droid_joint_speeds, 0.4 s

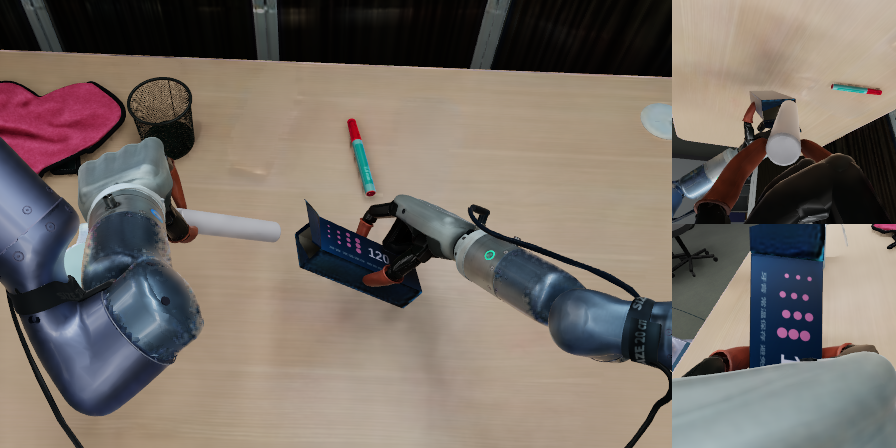R joints 45 -93 25 -77 -52 22 -2, 420 -40 118, -27 85 -45, 96 19 -20, 52, tips -7 92 124, -17 135 144, -21 86 87, -36 86 75, -51 88 65. L joints -94 -73 -22 -130 -45 101 22, 373 151 266, 23 -57 -79, 92 40 -2, 22, tips 24 93 112, 46 115 136, 40 78 83, 51 81 67, 66 79 55. Camera -1 -2 861, 54 0 -84, 4 -100 2

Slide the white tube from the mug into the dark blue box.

[0.00, 0.00, 0.00, 0.00, 0.00, 0.00, 0.00, 0.51, 0.000, 0.000, 0.000, 0.000, 0.000, 0.000, 0.000, 0.000, 0.000, 0.000, 0.000, 0.000, 0.000, 0.000, 0.000, -0.04, -0.13, 0.01, 0.13, 0.01, 0.01, 0.00, 1.00, 0.000, 0.000, 0.000, 0.000, 0.000, 0.000, 0.000, 0.000, 0.000, 0.000, 0.000, 0.000, 0.000, 0.000, 0.000]
